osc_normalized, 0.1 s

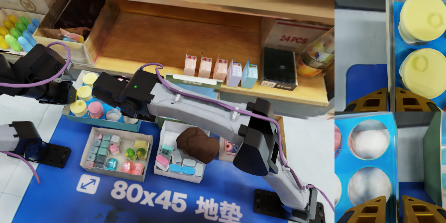R 180 86 123, 47 13 -87, 1 -99 -14, 12. L 164 309 137, 43 -8 -90, 6 -99 12, 4. Camera -125 -59 703, 46 10 -88, 21 -98 0

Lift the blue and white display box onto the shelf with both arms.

[-0.006, -0.043, 0.067, -0.005, -0.001, 0.000, 1.00, -0.003, -0.044, 0.066, 0.002, 0.005, 0.001, 0.99]
